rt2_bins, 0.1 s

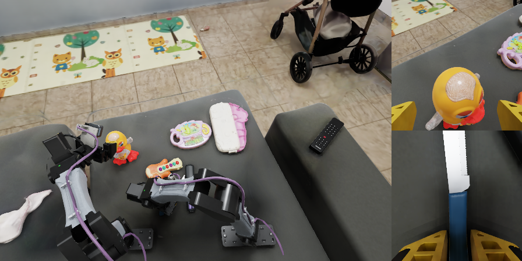R 133 77 13, 17 -14 -97, -56 -83 2, 17. L 316 304 217, 80 -30 -51, -34 -94 1, 71. Camera -109 -17 935, 54 -3 -84, -3 -100 1

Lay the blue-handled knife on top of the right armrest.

0 128 128 130 128 128 128 255 130 123 132 125 134 128 62
